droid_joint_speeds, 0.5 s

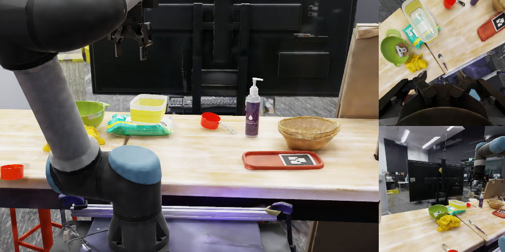R joints -205 -115 102 -78 -90 18, 335 -7 323, 1 0 -100, -67 -74 0, 85. Camera -909 17 563, 93 -14 -35, -15 -99 0

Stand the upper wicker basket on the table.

[-0.32, -0.11, 0.18, -0.18, 0.00, -0.07, 0.49]
